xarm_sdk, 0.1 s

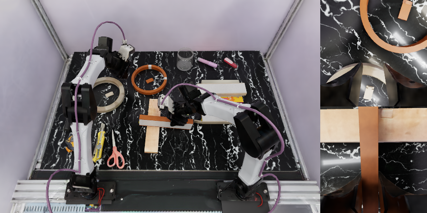R 292 -26 55, 3 68 -73, 100 -5 -1, 22. L 546 210 90, 44 -43 -79, -69 -72 0, 38. Camera -174 7 949, 52 2 -85, 1 -100 -2
right.set_servo_cartesian([291.9, -26.3, 54.9, -179.2, -43.0, 86.7])
right.set_gripper_position(215)
left.set_servo_cartesian([546.0, 209.9, 89.6, 179.9, -37.8, -43.7])
left.set_gripper_position(372)

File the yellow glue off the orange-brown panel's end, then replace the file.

right.set_servo_cartesian([292.0, -26.3, 54.9, -179.3, -43.0, 86.7])
right.set_gripper_position(0)
left.set_servo_cartesian([541.2, 252.4, 118.9, 185.9, -38.8, -40.1])
left.set_gripper_position(427)
